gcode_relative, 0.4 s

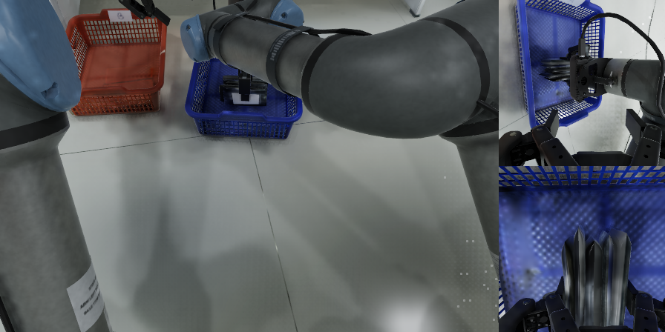R 735 -14 45, 0 0 -100, 100 -7 0, 60. L 718 123 276, -4 -71 -71, -3 -70 71, 78. Camera 0 -3 703, 60 -2 -80, -1 -100 2

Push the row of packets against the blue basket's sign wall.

T1 G91 G1 X21.3 Y-1.3 Z1.0 A0.1 B-0.4 C0.0 S19.4
T2 G91 G1 X0.0 Y0.0 Z0.0 A0.0 B0.0 C0.0 S78.4
